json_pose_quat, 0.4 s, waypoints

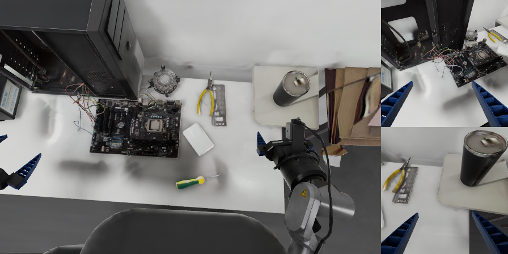R 359 -280 110, 72 14 -68, 18 -98 -2, 92. L 247 409 244, 75 -31 -58, -40 -92 -2, 101. Camera 165 -30 886, 25 2 -97, 6 -100 0
{"right": {"position": [0.359, -0.280, 0.110], "rotation": [0.046, -0.914, -0.077, -0.396], "gripper": 0.092}, "left": {"position": [0.247, 0.409, 0.244], "rotation": [0.084, 0.871, -0.184, 0.448], "gripper": 0.101}}

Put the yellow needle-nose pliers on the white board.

{"right": {"position": [0.437, -0.144, 0.071], "rotation": [0.001, -0.975, -0.007, -0.220], "gripper": 0.080}}
